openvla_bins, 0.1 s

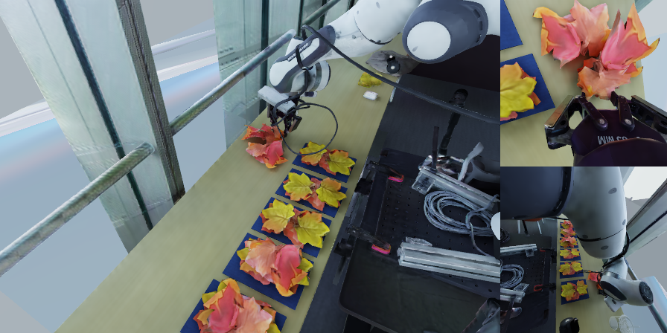R 110 -133 1116, -16 74 66, -69 -56 45, 58. Camera 682, 0 -73 -68

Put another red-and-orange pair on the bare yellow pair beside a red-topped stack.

128 122 122 128 128 128 114
